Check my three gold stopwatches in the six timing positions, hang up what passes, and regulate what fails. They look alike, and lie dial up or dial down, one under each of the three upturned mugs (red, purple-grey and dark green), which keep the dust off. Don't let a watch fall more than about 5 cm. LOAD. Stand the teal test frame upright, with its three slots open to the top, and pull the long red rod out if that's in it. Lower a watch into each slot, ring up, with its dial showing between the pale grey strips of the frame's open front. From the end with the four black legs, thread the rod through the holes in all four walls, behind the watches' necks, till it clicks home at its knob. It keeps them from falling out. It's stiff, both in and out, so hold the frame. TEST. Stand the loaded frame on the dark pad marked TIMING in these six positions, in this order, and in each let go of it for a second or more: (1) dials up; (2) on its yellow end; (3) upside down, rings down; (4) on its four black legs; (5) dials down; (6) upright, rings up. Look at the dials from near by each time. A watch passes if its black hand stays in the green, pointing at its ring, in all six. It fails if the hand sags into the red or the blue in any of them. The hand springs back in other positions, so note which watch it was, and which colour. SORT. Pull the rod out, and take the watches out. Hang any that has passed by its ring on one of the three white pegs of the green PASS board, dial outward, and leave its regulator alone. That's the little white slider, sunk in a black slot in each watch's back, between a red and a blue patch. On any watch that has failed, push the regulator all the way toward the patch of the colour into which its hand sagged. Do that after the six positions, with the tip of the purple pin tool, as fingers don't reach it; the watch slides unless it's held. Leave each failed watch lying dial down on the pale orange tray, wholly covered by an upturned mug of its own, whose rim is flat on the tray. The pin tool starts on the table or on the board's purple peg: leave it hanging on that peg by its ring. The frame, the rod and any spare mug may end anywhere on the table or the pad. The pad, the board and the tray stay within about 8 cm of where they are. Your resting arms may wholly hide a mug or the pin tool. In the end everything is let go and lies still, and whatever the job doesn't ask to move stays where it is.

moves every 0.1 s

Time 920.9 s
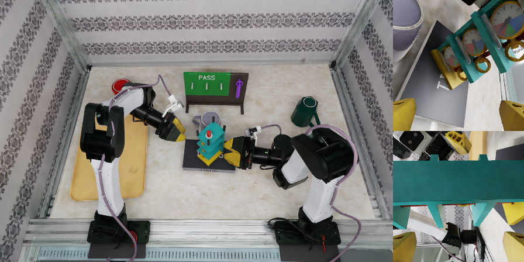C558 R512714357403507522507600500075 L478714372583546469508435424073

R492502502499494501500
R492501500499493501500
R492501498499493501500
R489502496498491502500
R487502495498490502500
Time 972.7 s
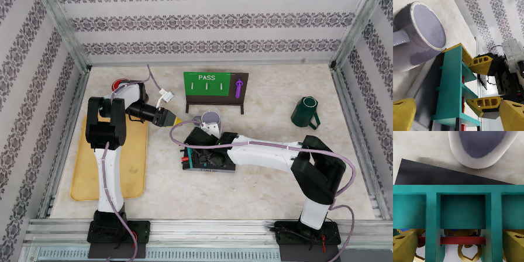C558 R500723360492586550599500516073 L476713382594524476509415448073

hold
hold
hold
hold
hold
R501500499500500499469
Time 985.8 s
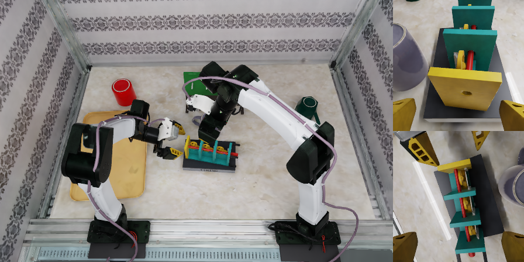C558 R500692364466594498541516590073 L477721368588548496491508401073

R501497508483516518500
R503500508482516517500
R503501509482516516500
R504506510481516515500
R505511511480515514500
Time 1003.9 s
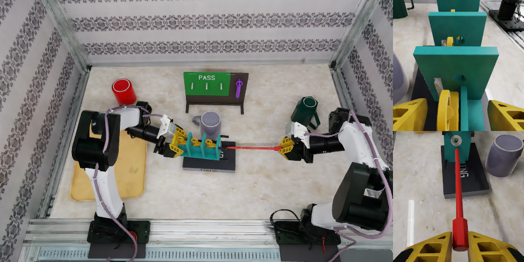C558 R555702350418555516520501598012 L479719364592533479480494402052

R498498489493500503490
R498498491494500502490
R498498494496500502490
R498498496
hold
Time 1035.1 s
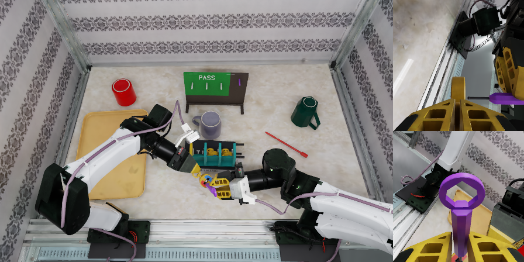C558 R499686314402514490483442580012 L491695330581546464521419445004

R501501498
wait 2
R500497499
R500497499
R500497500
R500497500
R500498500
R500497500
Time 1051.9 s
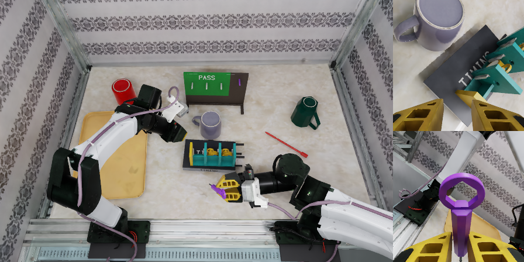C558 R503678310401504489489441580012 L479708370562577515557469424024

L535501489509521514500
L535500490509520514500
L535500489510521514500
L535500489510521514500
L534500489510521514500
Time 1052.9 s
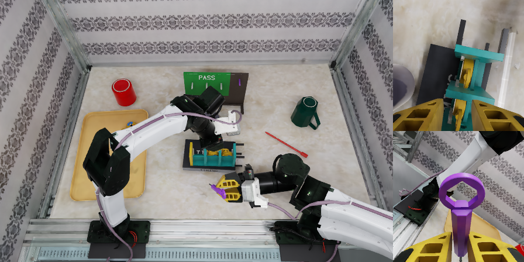C558 R503678310401504489489441580012 L508709361542591504513499401024

L507500496504507507500
L508500496503507507500
L512499496503507506500
L511500495503507505500
L508500495503506505500
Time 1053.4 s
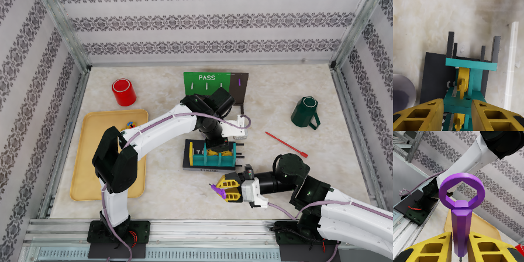C558 R503678310401504489489441580012 L512709360537593504504503400024

L507500496503505505500
L508499496503505505500
L508499496502505504500
L505499497501503504500
L502500497501502503500
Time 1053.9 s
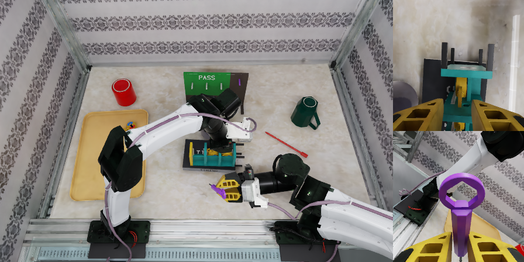C558 R503678310401504489489441580012 L515709359535594504498505400024

L500500498
L501500497
L501500497
L501500497
L501499498
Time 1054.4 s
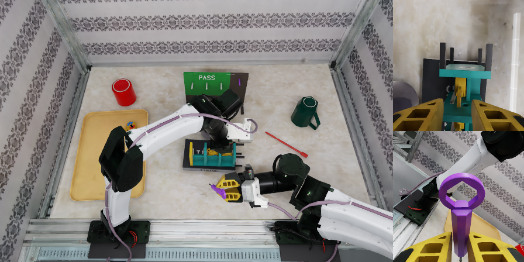C558 R503678310401504489489441580012 L515709359533594505497506400024

hold
hold
hold
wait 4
L501506500499500501500
L502512501498500502500
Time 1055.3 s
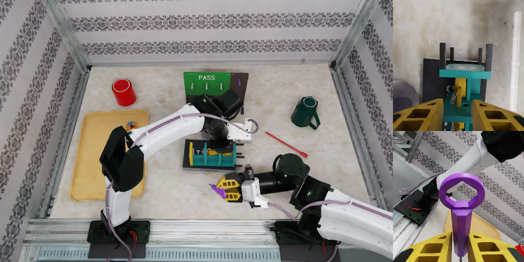C558 R503678310401504489489441580012 L515709359532594505497506400024

L501517501497501503500
L501518500497501503500
L500513500498501502500
L501509500499501502500
L500508500
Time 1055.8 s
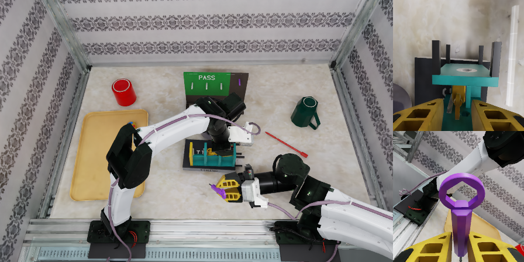C558 R503678310401504489489441580012 L515715359528596501497502400024

L500509500499501502500
L500508500
L500509500499501502500
L501508500
L501506500
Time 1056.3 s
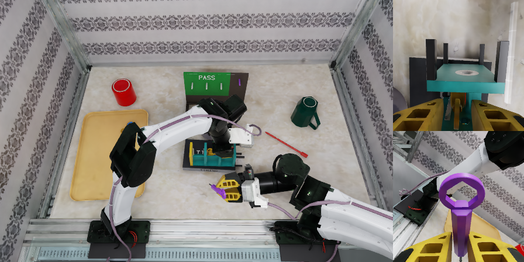C558 R503678310401504489489441580012 L515718359526597500497501400024

L501503500
hold
hold
L500501500500501500476
L500501500500501500476
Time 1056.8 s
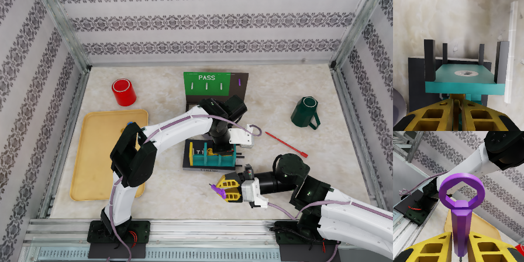C558 R503678310401504489489441580012 L515719359526597500496501400005

L500501500500501500493
hold
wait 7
R500501505500499499490 L499493500501500498497
R500502510500497497490 L498484499502499497497
R498506511500497496490 L498476499503499495497
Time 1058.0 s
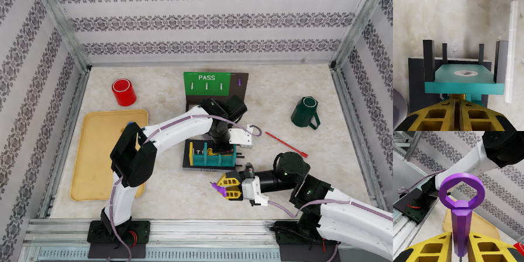C558 R504679312401505491489442580012 L515719359526597500496501400004

R495507508501497496490 L497467498504499493497
R495503502501496497490 L498457499503499495497
R496498501502497499490 L498448499502499496497
R497494501502497500490 L499443501500500499497
R498493500 L499446500498500502497
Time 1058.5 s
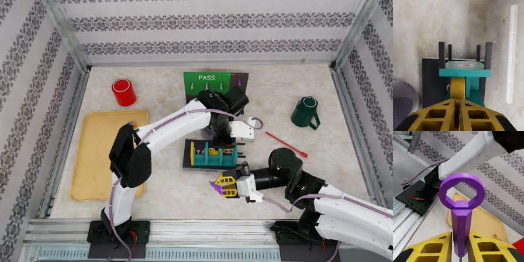C558 R503684314401510489485443581012 L517705360528596502495504400004

R498492500 L492460492493497499497
R498492499 L482477482487494497497
R498492500 L473489472480491495497
R498493500 L473482471478487491497
R499495500 L476471471479485486497
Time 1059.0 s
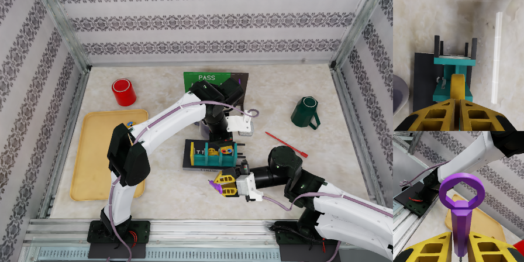C558 R502682314401510488485442580012 L512701356531595491501490401004

L478468470479484485497
L480471469478484484497
R500502499 L484473471478484483497
L485476472478484482497
L488477474479484481497
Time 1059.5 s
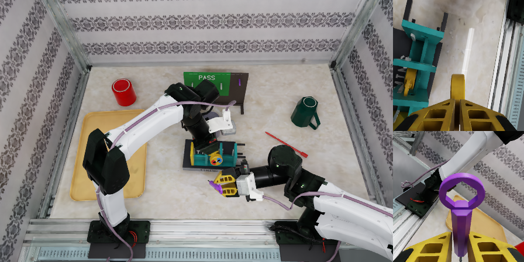C558 R502682314401510487484442580012 L502698347544586474516464408004

L490477475480485480497
L491477476480485480497
L491479477480485479497
L491481477480485480497
L492482479482486480497
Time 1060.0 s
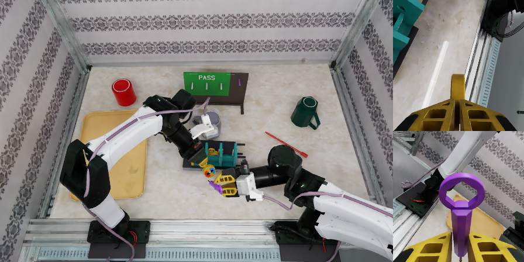C558 R502682314401510487484442580012 L495699338560571464525440424004

L495481482484487481497
L496481485487489483497
L500480490491492486497
L500481491492494487497
L499482492493494487497
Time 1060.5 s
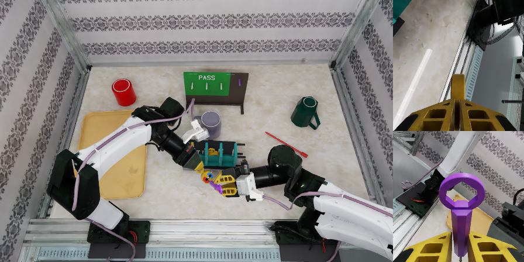C558 R502682314401510487484442580012 L493698334571560463526428435004

L496485490492494488497
L496484490492494488497
L497484490492494488497
L497484491493495489497
L499484493495496490497
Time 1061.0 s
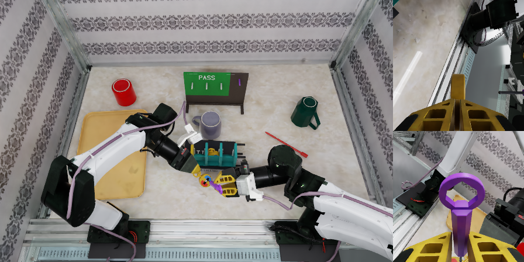C558 R502682314401510487484442580012 L491699331576553463526422443004

L500483495497497491497
L501483496498498492497
L500484496498498492497
L500485496498498493497
L500485496499498493497
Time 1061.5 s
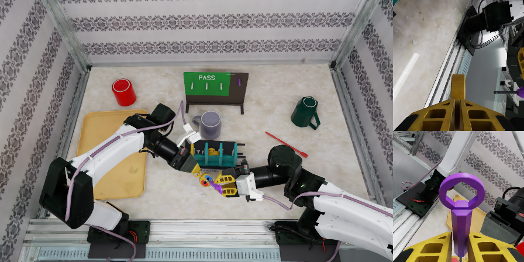C558 R502682314401510487484442580012 L491698331578550463525421445004

L500487496499499494497
L501491497499500495497
L501497499
hold
hold
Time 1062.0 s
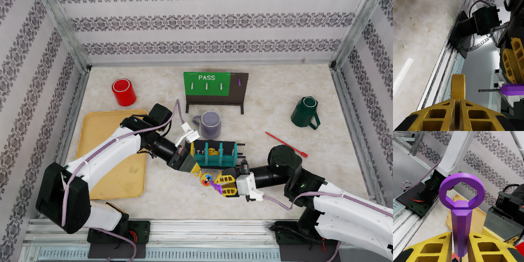C558 R502682314401510487484442580012 L491695330581546463521419445004

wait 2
R500502503500501500490
R501504505
R500504504500501499490
R500506506501502499490
R500508507501502498490
R500507507
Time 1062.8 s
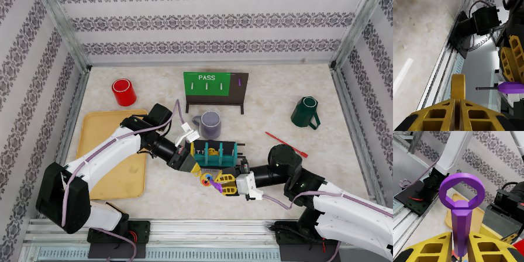C558 R502682315401511489484442580012 L491694330581546463521419445004

R500506505
R500505503
R500505502
R500505502
R500505502
R500504502
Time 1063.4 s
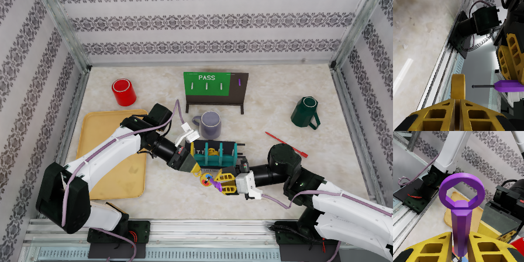C558 R502683316401511489485441580012 L491694330581546463521419445004

R500504501
R500503501
R500502500
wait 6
R501502499
R501503499
R501503499
R501503500
R501503500
R501503500
R501503500
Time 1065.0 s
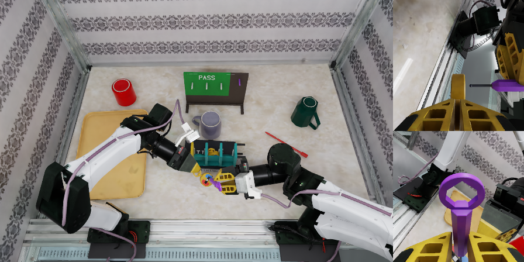C558 R502684317401512490485442580012 L491695330581546463521419446004

R500502500
hold
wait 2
R499502501
R498503502500500499490
R497505504
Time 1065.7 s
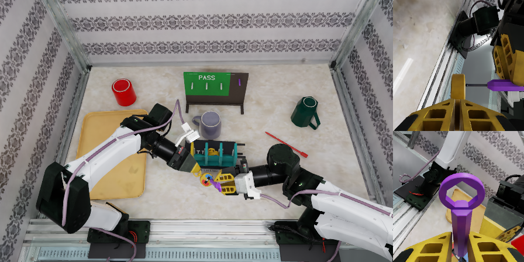C558 R502685317401513490484443580012 L491695330581546463521419446004

R496504505501500499490
R497502504
R498499502 L500497498
R498499500 L501496497
R496499498501499499490 L501496497
R495500496500498499490 L501496498
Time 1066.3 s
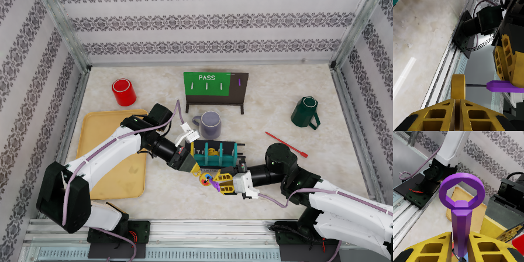C558 R502687317402514490483442580012 L491696331580548464523420445004

R494501495500497499490 L501496498
R493501494500496499490 L501496498
R493500493500496499490 L501496498
R494499494499497499490 L501496498
R496498495 L501497499
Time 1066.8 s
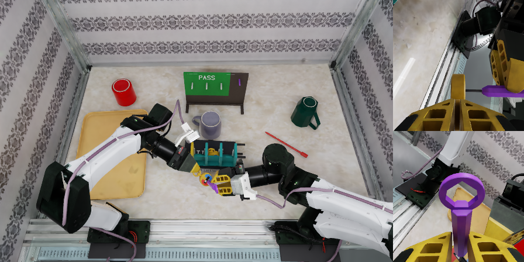C558 R500688317402515488481441579012 L491696331580547464522420445004

R497498496 L501497499
R497498496 L501497499
R497498496 L501498499
R497498496 L501498499
R497498498
R498499499
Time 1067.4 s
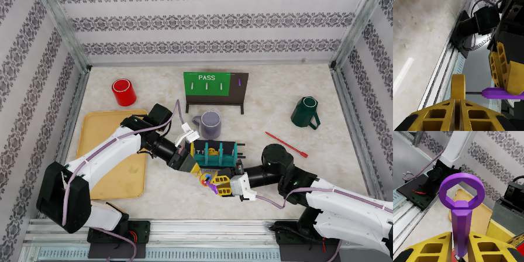C558 R500687316402515487480442579012 L491695330581546463522419446004

hold
hold
hold
hold
R501499500
R502498501500501500490
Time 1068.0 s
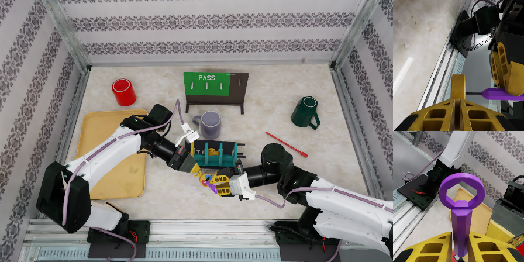C558 R499687316402516487480442579012 L491695330581546463522419446004

R503498502
R504497504500502501490
R504497503
R504497503
R504497502
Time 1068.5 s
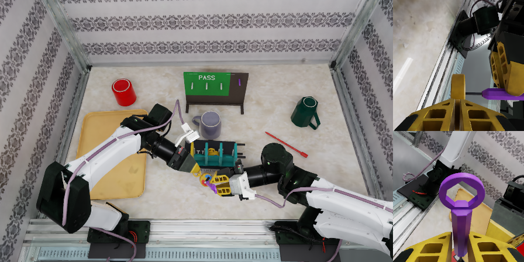C558 R500687316402516487480443580012 L491695330581546463521419446004

R504498503
R505496501501501502490
R505494500
R505493498500501503490
R505493497500500503490 L499502501
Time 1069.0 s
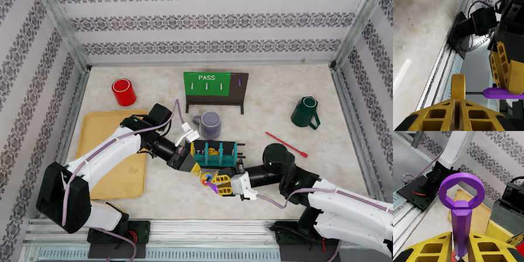C558 R500686316402515487481443580012 L491694330582544463520418446004

R507488494500500505490 L498503501
R510483491500500507490 L498503501
R511480488500499508490 L498503500
R512481486499499508490 L498503500
R508492489498499505490 L498503500
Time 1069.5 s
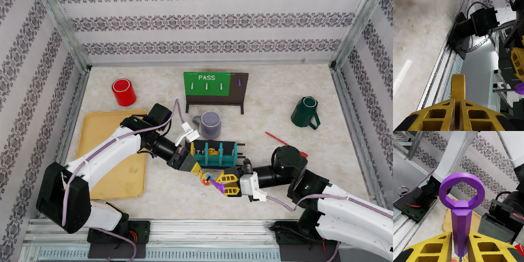C558 R503677313401506488487441580012 L491694330582544463519419445004

R505500493 L498503499
R502506498 L499503500
R502507499 L499502500
R502506499
R502506499
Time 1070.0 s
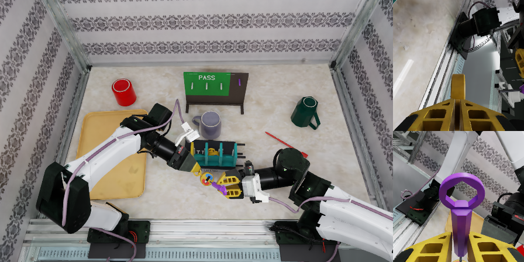C558 R504677312401505487486443581012 L491695331581545464520419445004

R501502499
R501497500
R501495500503500502490
R500495500503500502490
R500496500
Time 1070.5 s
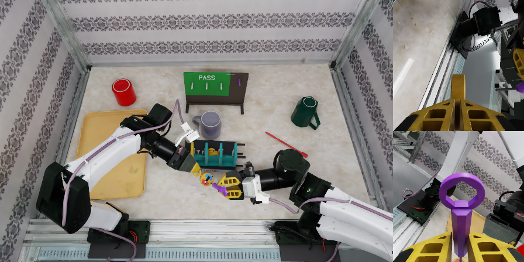C558 R504678311401505487486443581012 L491695330581546463521419445004

R500497500
hold
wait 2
R503498513497507501490 L488505504499492500497
R506497525493514501490 L475510508497484501497
R508497535490520501490 L464515510496477501497
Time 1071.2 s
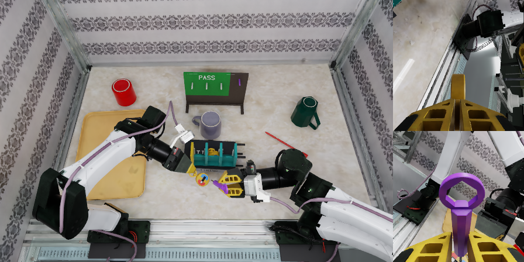C558 R505677314400503492492443582012 L486696331584546470527418450004

R509500542486524500490 L463516513496474501497
R509506544484525500490 L464517514497474500497
R509510545483526500490 L465518515497475500497
R510514546483526500490 L464518516497475501497
R511515546483527501490 L464518515496475501497
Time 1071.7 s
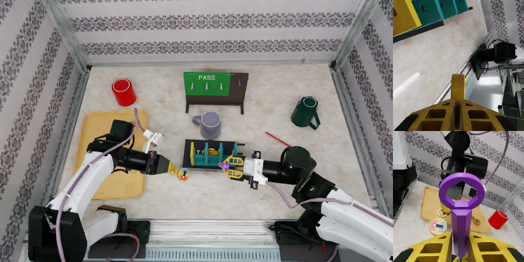C558 R508678328402504520516455588012 L470702335589546499543416467004

R511516548484527501490 L463518514496475501497
R512517548484528502490 L463520512495476501497
R512517549484528502490 L462520510494476501497
R514516548484528502490 L462521508494476501497
R515514548485528503490 L462521506495477501497
